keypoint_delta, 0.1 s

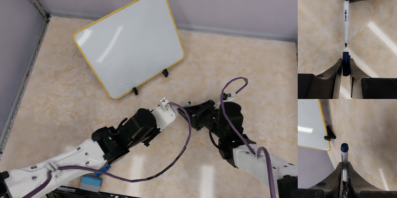R 117 702 200, -51 52 69, 30 86 -42, 9. L 15 690 134, 58 70 42, 58 0 -81, 12. Camera 757, -1 95 33, 100 1 0

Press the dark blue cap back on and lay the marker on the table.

R496500498502508496497492504 L500501500493502508507502488
